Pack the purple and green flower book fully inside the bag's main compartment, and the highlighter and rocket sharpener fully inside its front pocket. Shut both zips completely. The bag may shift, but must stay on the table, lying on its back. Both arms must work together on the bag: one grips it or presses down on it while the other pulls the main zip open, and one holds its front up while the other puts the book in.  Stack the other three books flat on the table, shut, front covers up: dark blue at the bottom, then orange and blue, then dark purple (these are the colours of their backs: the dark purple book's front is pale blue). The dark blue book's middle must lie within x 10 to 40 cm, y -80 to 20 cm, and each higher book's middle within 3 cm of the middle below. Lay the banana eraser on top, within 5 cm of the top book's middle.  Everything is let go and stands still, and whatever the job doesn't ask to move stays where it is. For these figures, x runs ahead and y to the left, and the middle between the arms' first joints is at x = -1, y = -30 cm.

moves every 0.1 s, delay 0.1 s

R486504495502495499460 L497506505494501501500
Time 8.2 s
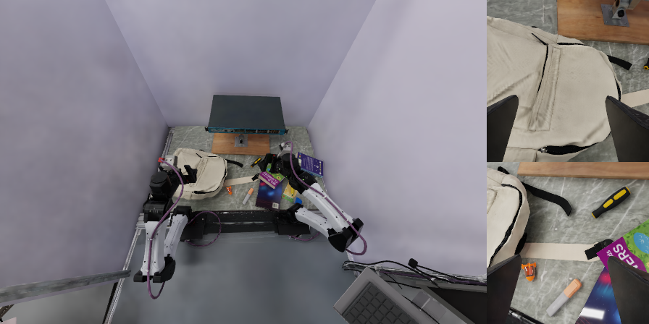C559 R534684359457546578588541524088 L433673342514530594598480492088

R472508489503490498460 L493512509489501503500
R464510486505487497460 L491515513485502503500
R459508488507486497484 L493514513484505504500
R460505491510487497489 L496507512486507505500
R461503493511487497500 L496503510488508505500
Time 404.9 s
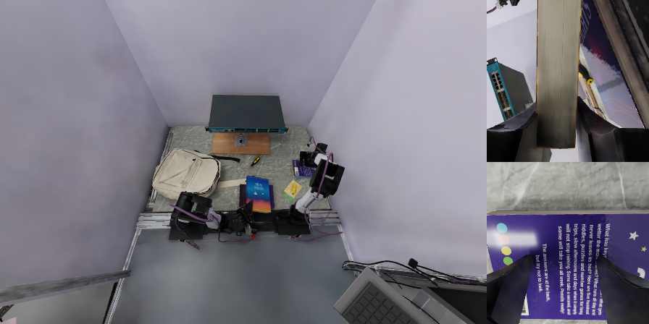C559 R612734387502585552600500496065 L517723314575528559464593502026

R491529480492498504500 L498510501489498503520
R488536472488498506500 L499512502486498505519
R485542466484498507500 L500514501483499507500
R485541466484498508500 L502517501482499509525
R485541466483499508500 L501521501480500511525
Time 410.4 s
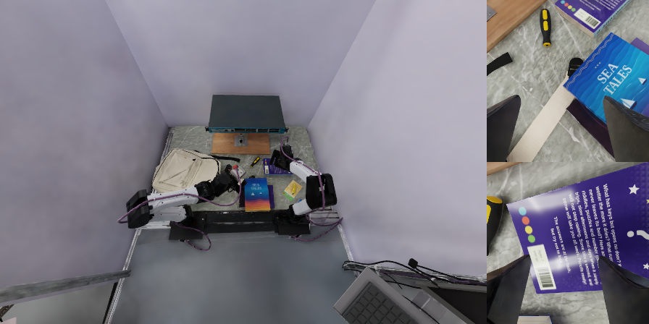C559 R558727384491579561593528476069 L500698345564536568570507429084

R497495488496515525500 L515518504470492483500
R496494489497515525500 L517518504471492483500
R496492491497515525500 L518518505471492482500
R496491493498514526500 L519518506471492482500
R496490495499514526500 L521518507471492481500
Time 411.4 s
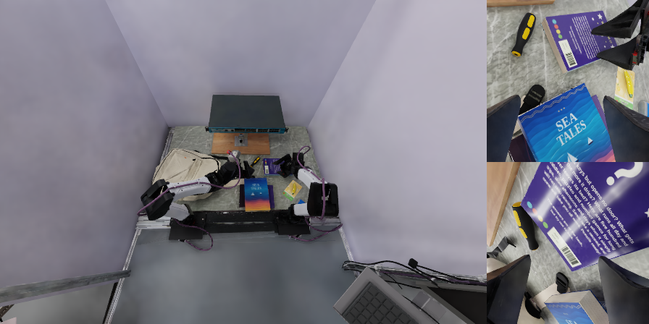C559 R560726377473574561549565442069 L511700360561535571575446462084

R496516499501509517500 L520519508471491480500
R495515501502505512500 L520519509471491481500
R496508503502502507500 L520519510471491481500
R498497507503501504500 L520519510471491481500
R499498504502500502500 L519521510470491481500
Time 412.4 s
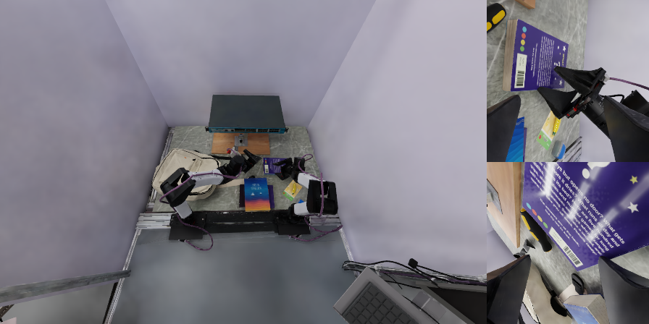C559 R559730377467569565531573439069 L523702373557535574543410509084

R500502499 L507522499482499495500
R500502499 L507524500482499495500
L507526500481499495500
L507526500481499495500
L506525499483499497500
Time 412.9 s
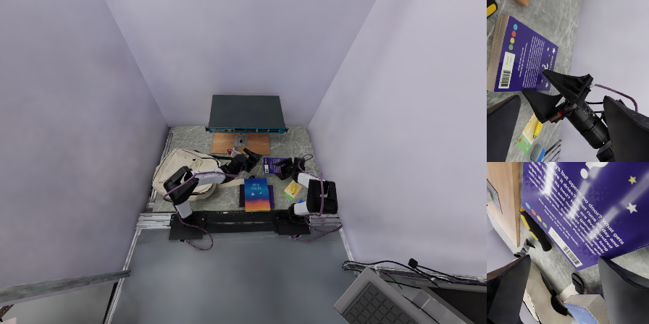C559 R559730377466569564530573438069 L526701376557535574533407518084

L504524497485501499500
L502523495486502501500
L502524494487503502500
L501525494488503503500
L501526493488503503500
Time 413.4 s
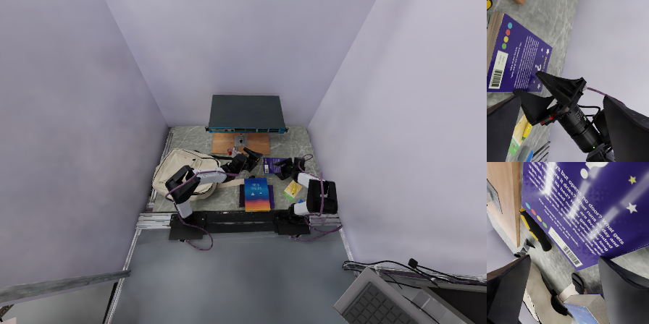C559 R559730377466569564530573438069 L527701377557534575527406522084

L500526493488503504500
L499523492490503505500
L498518493492502505500
L497514494495501504500
L497510496497501504500
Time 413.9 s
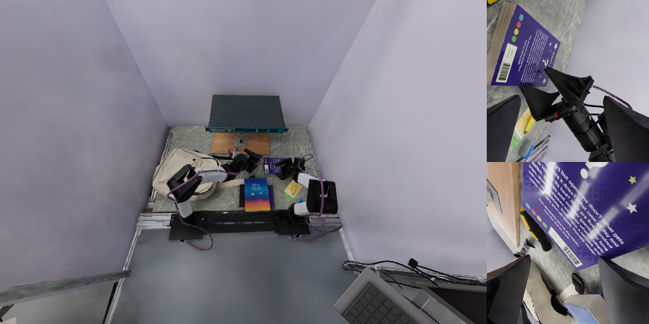C559 R559730377466569564530573438069 L528705376559541570528409530084

L497506498
L498504499
hold
hold
hold
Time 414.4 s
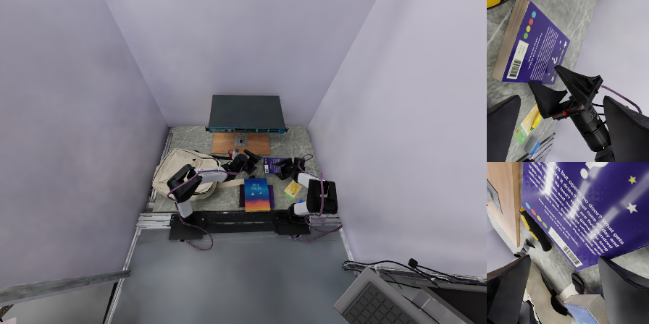C559 R559730377466569564530573438069 L527708375558544568531410532084

hold
R501500490
R502500480
R502500481
R501500486
R500503497
R499509500
R500514501
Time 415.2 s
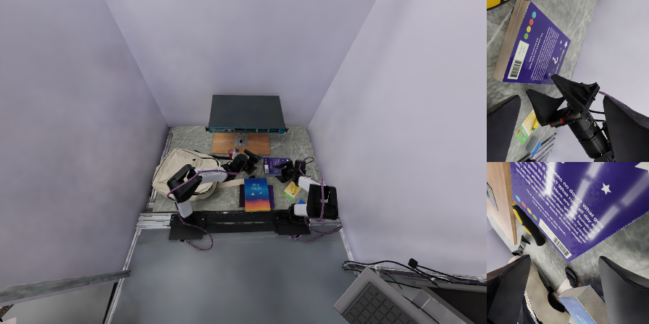C559 R560731372467569564530572437069 L527708375558544568531410532084

R500517502
R500509504503499499500
R500501506505499499500
R501499511503499499500
R501500518
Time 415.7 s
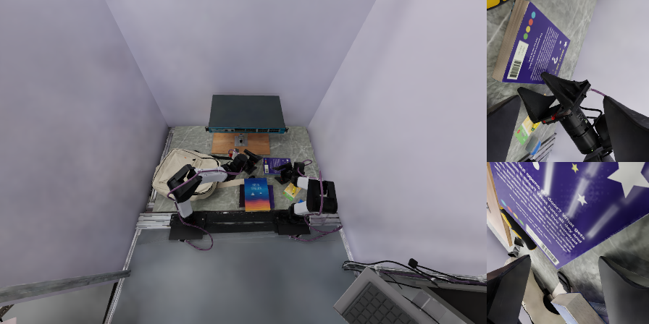C559 R559736372466569564529572437069 L527708375558544568531410531084

R501500524
R502500528
R503500528501501497500
R504501529501501496500
R504501530501502495500
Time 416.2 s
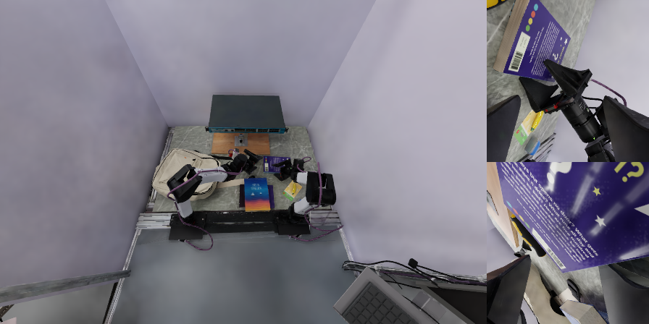C559 R559736378462568563528573438069 L527707375558544569531410531084

R504501530501502495500
R504501523501502495500
R505501516501502495500
R505492519506501495500 L504505501496496495500
R504482525511501495500 L509509501492493490500
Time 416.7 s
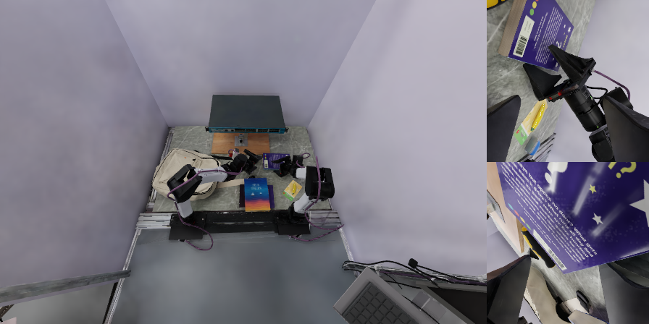C559 R559736385462568563527573438069 L527707375558544569531410531084

R504473533515501495500 L514514502489490486500
R504463540519502495500 L517519501486489484500
R503464538518501495500 L521520501486489482500
R502465536518501496500 L525518500486489481500
R502459536518500496500 L528518502490491484500
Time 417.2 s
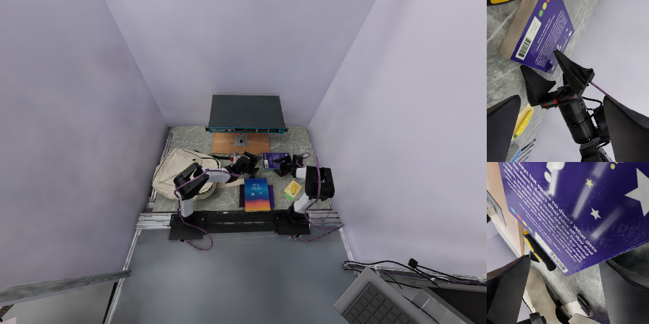C559 R559735386464568564528574438070 L530714377556545570515412544084

R502455536519500496500 L529516504494493488500
R501453536519500496500 L525506505497496490500
R501448536520500497500 L518497504499497492500
R501442536521500497500 L511491502500498494500
R502438535520501497500 L509489501500498495500
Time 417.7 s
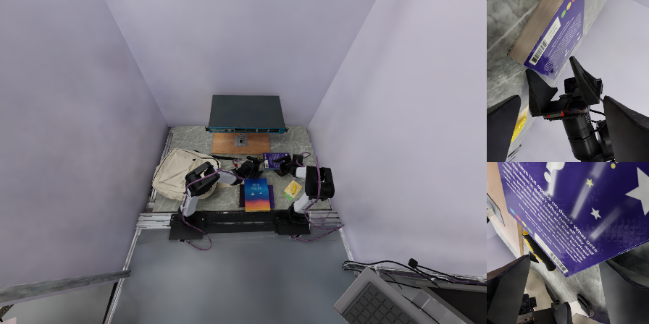C559 R559735386464569564528573437070 L537723377556545570505414551084

R502437534519501497500 L509492500500499496500
R502438534518501497500 L508493500500499496500
R502445533518501497500 L508493499500499497500
R502447533517501497500 L507495499
R501448532516501497500 L505499499
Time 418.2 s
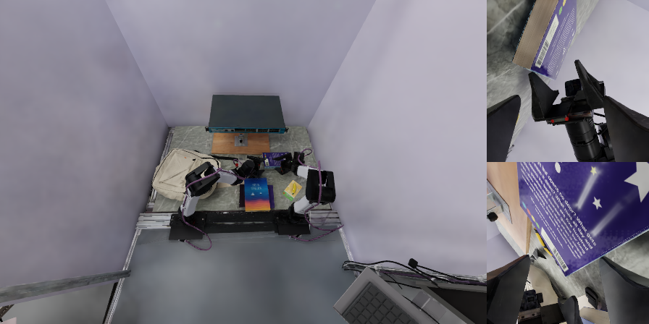C559 R560730386465569563528572437070 L538720378556542571501414551084

R501446532514501496500 L501503499
R501446532514500496500 L499504500
R501449531515500497500 L498503500
R501453530517500497500 L499502500
R501457529518500497500 L499502499
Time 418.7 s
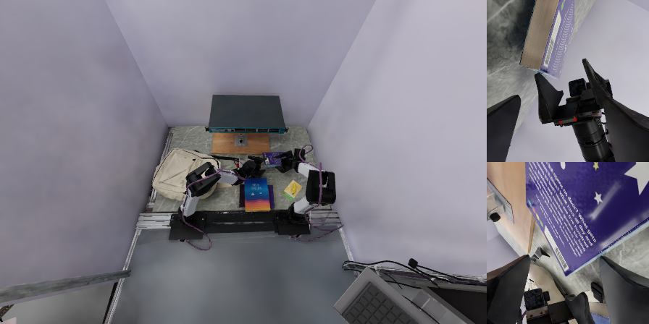C559 R560726387465572560529569434070 L539720378557542571500414551084

R501457529518500497500 L499502500
R501458529518500497500 L499502499
R501458529518500497500 L499502500
R501460528517500497500 L499502499
R501463527517500497500 L499502499
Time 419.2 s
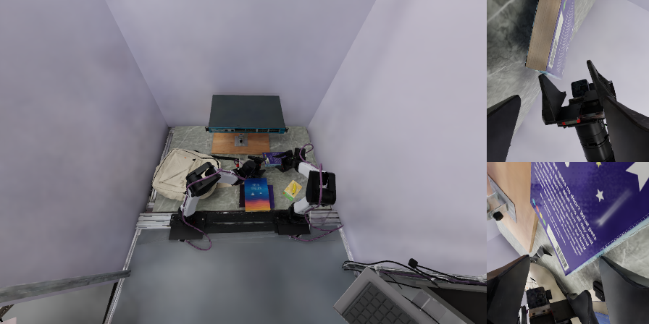C559 R560724388465571561529570435070 L539720378557542571500414551084

R500465527516500498500 L499502499
R500465527516500498500 L499502500
R500466526516500498500 L499502500
R501466526516500498500
R501466526516500498500
R501466526516501497500
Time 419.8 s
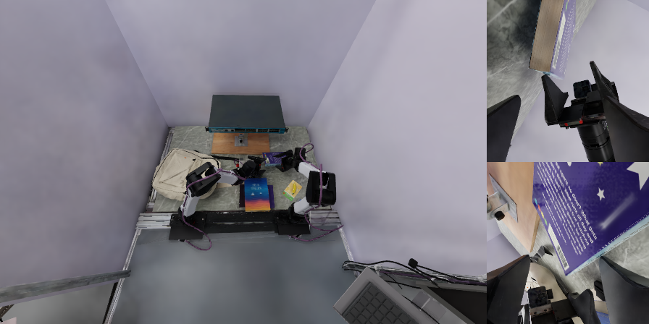C559 R560724388466571561529570435070 L539720378556543571501414551084

R501466527516501497500
R501463528516501498500 L506505507
R500460528516500498500 L513510513
R500458529516500498500 L520513520
R500456530516500498500 L523514521
R501458529516500498500 L522512522
R501461528517501498500 L521510524
R501464527517501498500 L520510525
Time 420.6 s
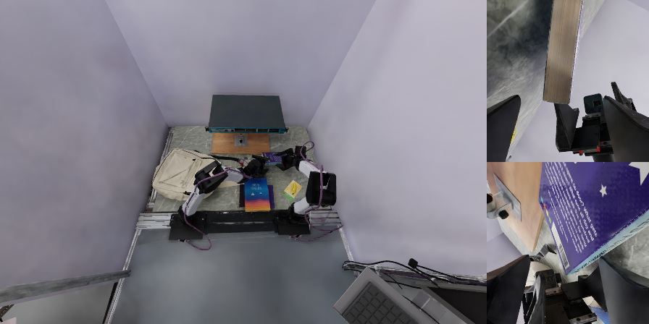C559 R560721389465571561529570435070 L547726384556543571501414552084

R501466526516501498500 L519511525
R500467526516500498500 L512508518
R500468526516500498500 L505504510
R500468526516500498500 L500500504500502500460
R500468526516501498500 L499499503500502500460
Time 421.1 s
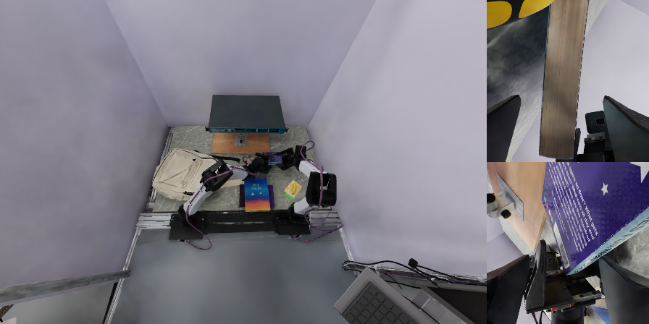C559 R560720389466571562529570435070 L553730390556543571500414551078

R501468526515501498500 L499499504500502500460
R501468526516501498500 L499499504501501500460
R500468526516500498500 L500499504501501500460
R500468526516500498500 L500500501501501501476
R501470525515501498500 L500503500500501502478
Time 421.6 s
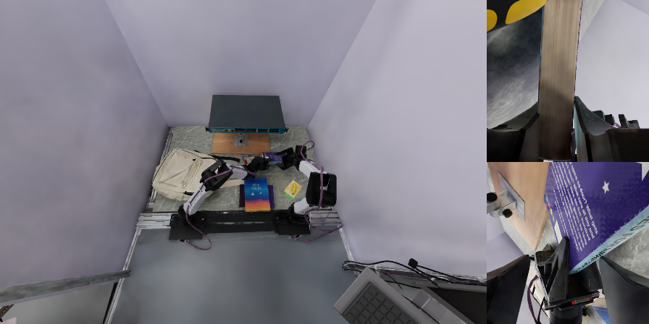C559 R560720389465570562529571436070 L553729391557542571499414551023

R501471525515501498500 L500503500500501502478
R501471524515501498500 L500503500500501502478
R501471524514501498500 L500503500
R501471524514501498500 L500503499
R501480512510501499500 L500503499
R500488501507501499500 L500503499
R500494494504501500500 L500503499
R500498491 L499503499
R505504484498501500500 L499503499
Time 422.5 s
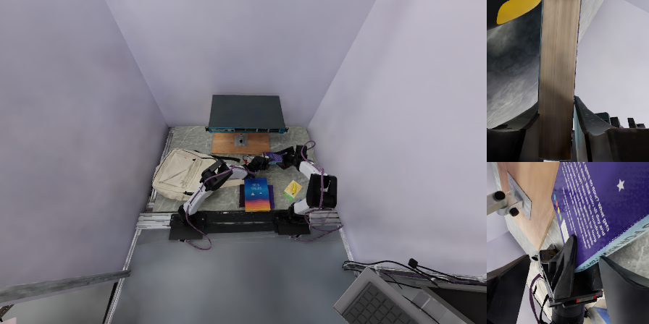C559 R560717390466567566530574440070 L553729391557542571501414550023

R508507481495501501500 L498503498
R510506480495500501500 L498503498
R509507478494500501500 L498503498
R505509477494498501500 L498503498
R503510477493498501500 L498503498
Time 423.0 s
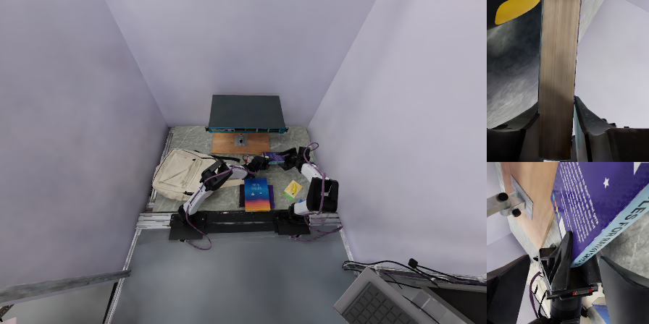C559 R563716387467567567528574440070 L553729391557542571501413550023

R502509478494498501500 L498503498
R503509479494498501500 L498503497
R501509481494498501500 L498503497
R500509484494498501500 L497502496
R497509486494498501500 L497502495
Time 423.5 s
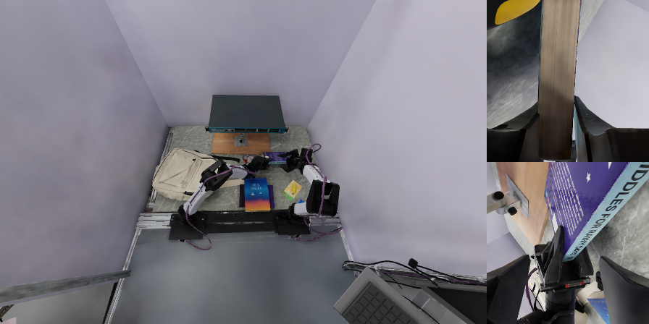C559 R565716384467568566528573438070 L553729391557542571501413550023

R497509487495498502500 L497502495
R497508488496498502500 L497502495
R497507489496498501500 L498502495
R498507490496499501500 L498502495
R498504493497499501500 L498501496
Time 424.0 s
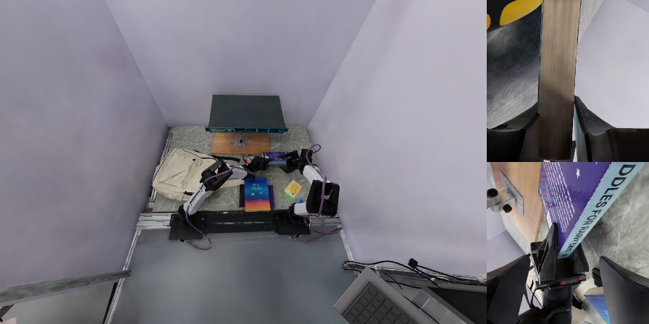C559 R565718382466569563529572437070 L553729391557541571501413550023

R499502496 L498501496
R500501498 L499501497
L499501498
hold
hold
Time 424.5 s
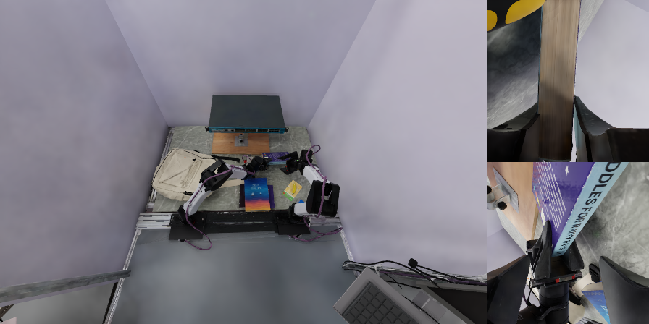C559 R565718380465571562529571435070 L552729391557541571501414550023

hold
hold
hold
R514499495501499494505
R528497490502498489505
R536497486502497486500
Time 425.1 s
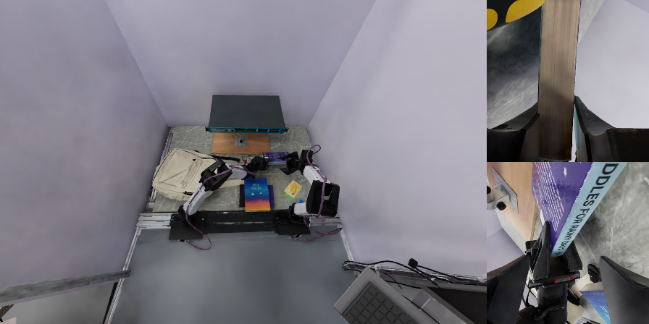C559 R566718380466571562530570436072 L552729391557542571501414551023

R540496484502495483500
R539496482501493482500
R537495484500493482500
R536492481499492481500 L499488498
R536490478497492479500 L499476496
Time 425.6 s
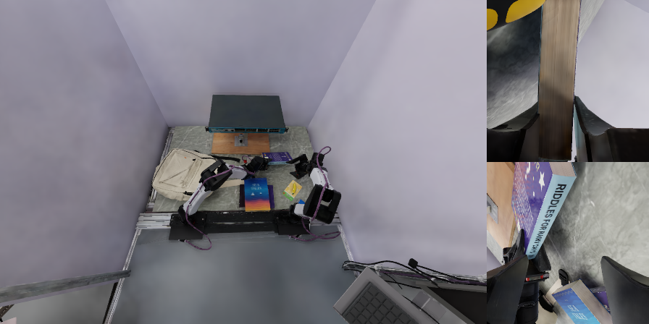C559 R581718373477575562543565437074 L552729391557542571501414551023

R530492479496493481500 L498472495
R529493473492494481500 L497465492503502502490
R527495467489494481500 L498456490507504504490
R522495473490496484500 L501457492508505503490
R522495468488496483500 L503453490512508505490
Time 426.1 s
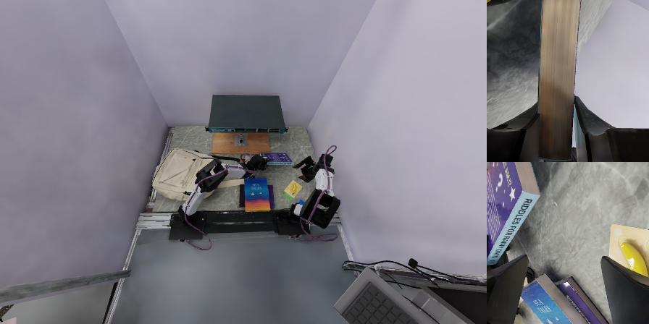C559 R591717363488582556559551438074 L548724387554549568509416554023

R522495465487495482500 L504449489515510506490
R520495470488497485500 L506451492515510504490
R519496466487497485500 L505448490516511504490
R516498461485497485500 L506445490517512504490
R514499464486497487500 L507446492517511502490
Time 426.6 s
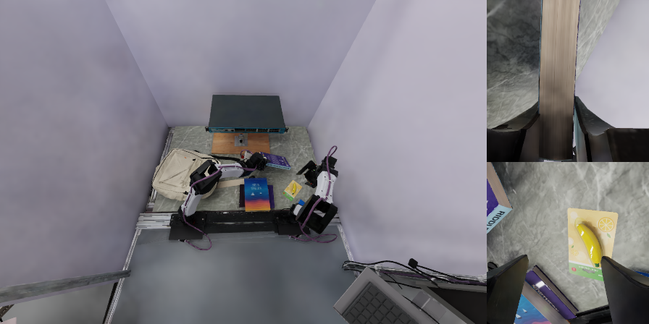C559 R596716352499589545569533436074 L545719382552555565529416547023

R510502460486497489500 L506444491518512503490
R505507456484497491500 L505442490518513503490
R502509459485498493500 L506444493517512501490
R496515455483498496500 L505442492518512501490
R493518453482499497500 L505441492519513501490
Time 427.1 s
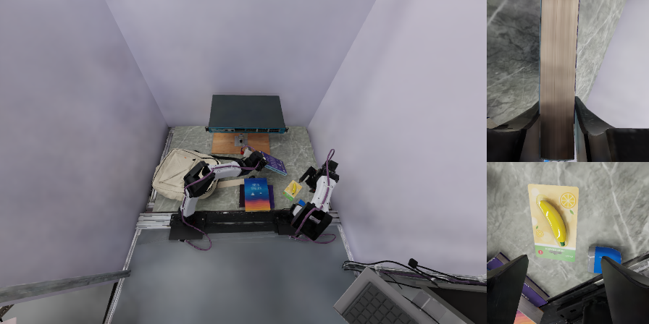C559 R598716339508593535575517436074 L541714376551559563550420534022

R493517457484499498500 L507442494518512499490
R491516455483499498500 L507439493518513499490
R491516454483499499500 L507437493519513499490
R491515457484499499500 L509438495518512497490
R494510468487500499500 L509435493520514498490
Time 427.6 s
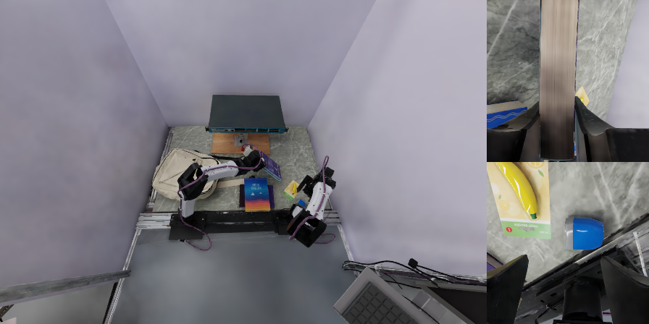C559 R595722325509597522577507436074 L536709370550563560568429518022

R498505480490500499500 L509431493521515499490
R501502488493500499500 L508429492523517501490
R501502491493500500500 L508427492524518501490
R501502492494500500500 L510427493525519501490
R501502492494501500500 L512427495526519500490
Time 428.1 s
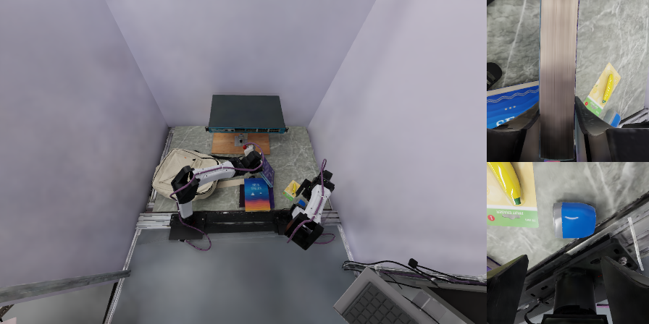C559 R594723320510598517577503437074 L531705362549567556582444496022

R501502493495501500500 L512430495527519500490
R501501495497501500500 L509437494526519502490
R500500498 L506443495526518504490
L505447495526518505490
L504449494526518506490
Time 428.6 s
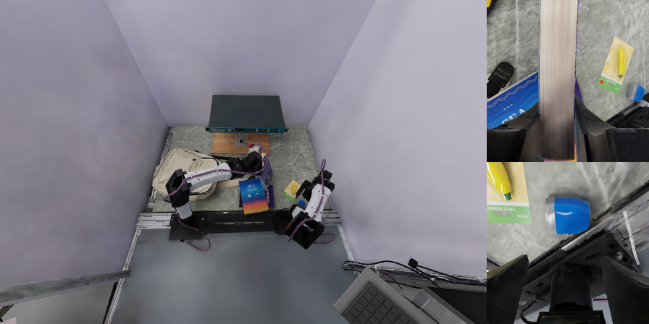C559 R594724318510599512577500436074 L529697355553565555585459467022

L503449494525519506490
L503449494525518505490
L504449494525518505490
L506448495526518504490
L507448495526518503490
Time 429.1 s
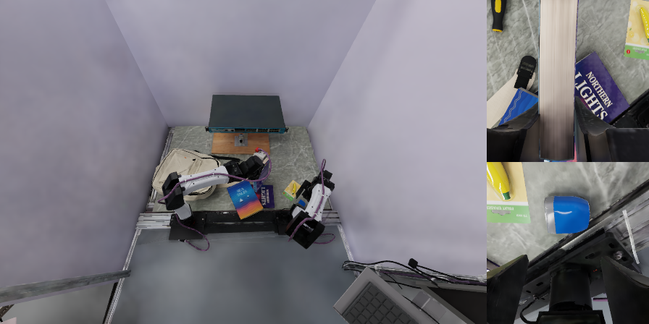C559 R594724318510599511577500436074 L524695347552568552579486440022

L508450495526517501490
L509451496526517500490
L509454496526516499490
L509460496526516500490
L508467496526515501490
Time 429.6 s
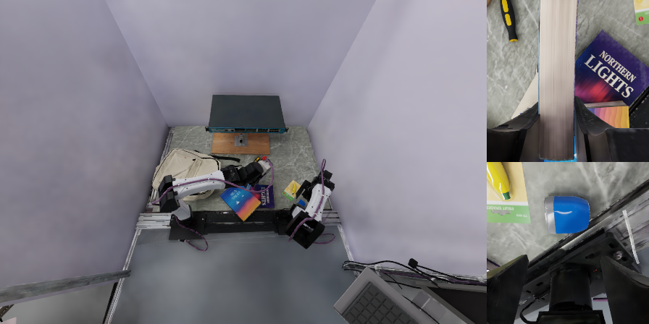C559 R594724318510599511577500436074 L521690341553566552561512422022

L510469496527515500490
L511469496527515499490
L514466497527515497490
L518461498527515494490
L521457499527515492490
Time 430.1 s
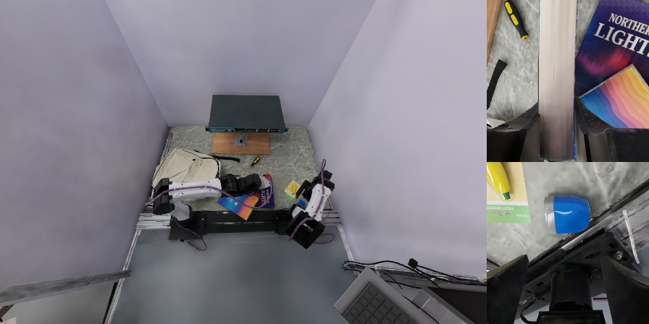C559 R594724318510599511577500436074 L516695333551568552533540415022

L522458499527515491490
L522459499527514491490
L522463499527513491490
L523465499528513491490
L524467499528512490490
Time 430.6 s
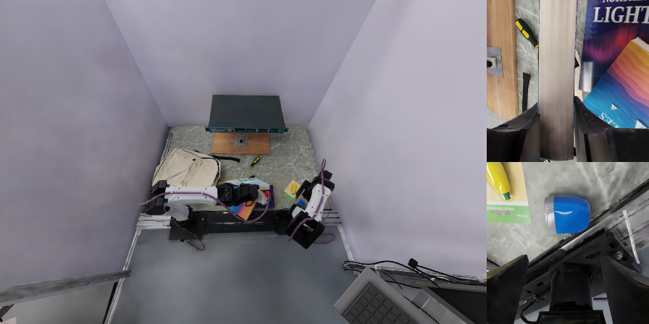C559 R594724318510599512577500436074 L514697328554565553504562421022

L524469499528512489490
L526470499528510488490
L526472499528510488490
L527473499528509487490
L527474499528509487490
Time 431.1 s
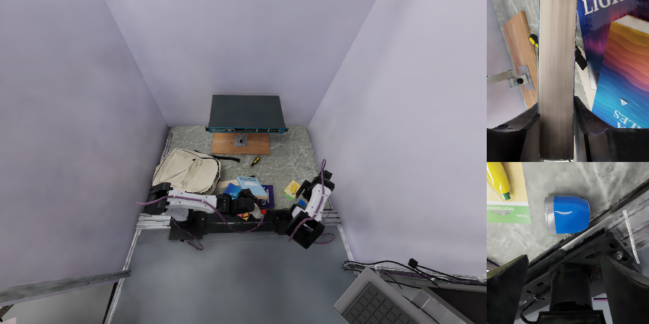C559 R594724318510599512577500436074 L513705324558559556477578442022

L527476499528508487490
L528478498528508487490
L527473500521504485490
L526472500519504484490
L525468500517503483490
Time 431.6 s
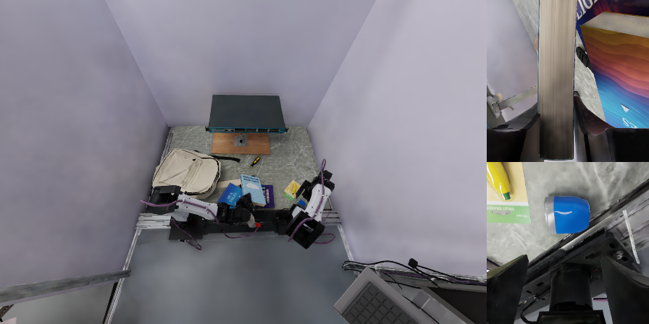C559 R594724318510599512577500436074 L514713321563551559458586470022

L523471499516503483490
L521471499512501483490
L520470500510500483490
L520469500509500482490
L518472499510500483490
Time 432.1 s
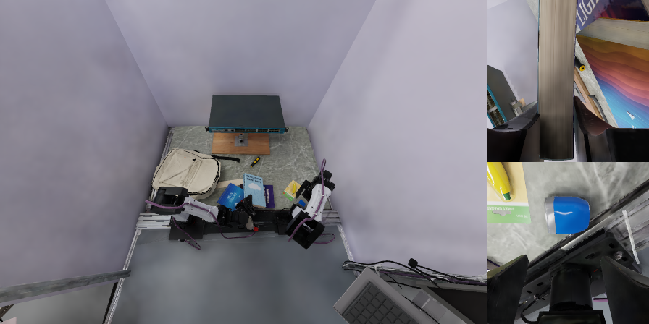C559 R594724318510599512577500436074 L515715320566545560453587487022

L517475498510500484490
L517475498509500484490
L516474499508500484490
L515472500506499483490
L515470501504498482490
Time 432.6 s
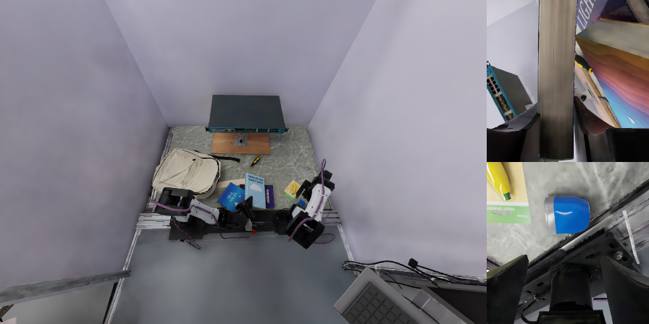C559 R594724318510599512577500436074 L516717318569541560450587498022

L514469501502497482490
L514469501501496482490
L514470502500496482490
L514471501500496482490
L514472501499497483490
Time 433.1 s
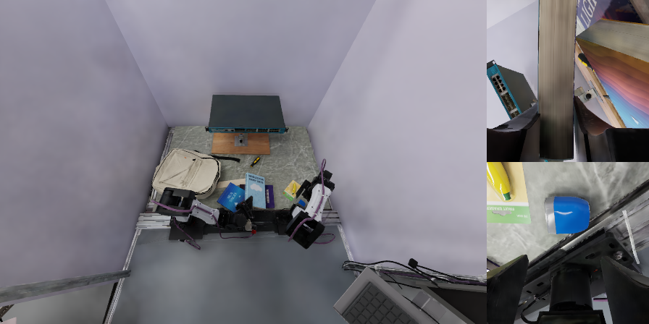C559 R594724318510599512577500436074 L516716319569538562451587501022

L514473500498498484490
L514475499498499485490
L512479498498500487490
L509485498498500489490
L505491498498501493490
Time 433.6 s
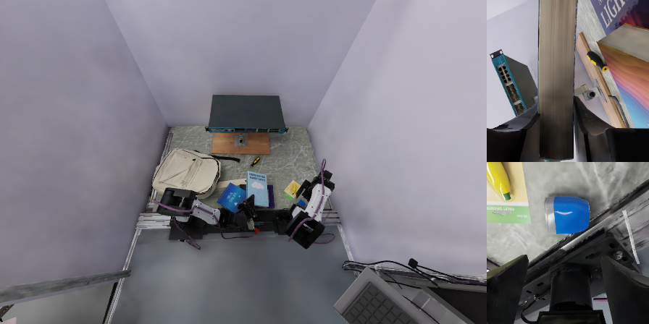C559 R594724318510599512577500436074 L519711319571531564460591500022

L503495499499501496490
L502499499
hold
hold
L500502499
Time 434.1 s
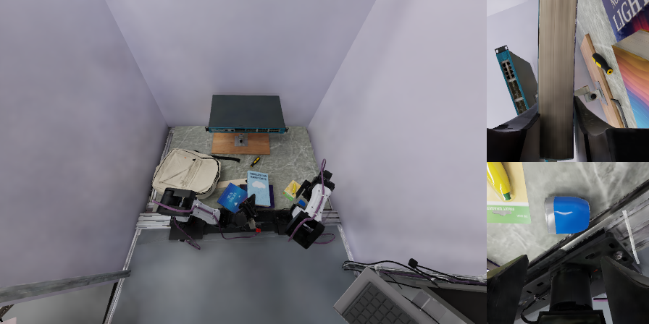C559 R594724318510599512577500436074 L520709319572527564465594499022

L500503499
L500503499
L500503499
L500502499
L500502499
L500502499
L499502500
L499502500
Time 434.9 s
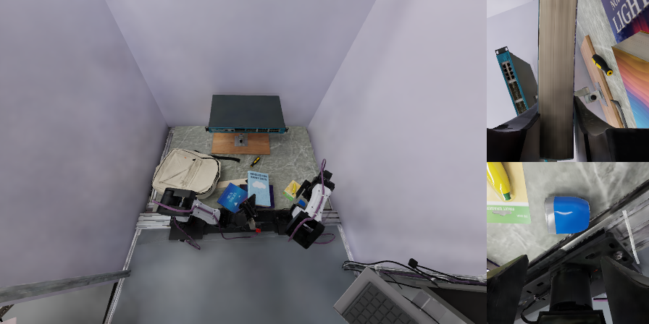C559 R594724318510599512577500436074 L520709319573528563465594499022

L499502500
R504503498500500500460 L493496513500497501490
R507506497500500500460 L487490526500493501490
R510509495500499500460 L483484537500491501490
R507509496499497501464 L483482534500491500490
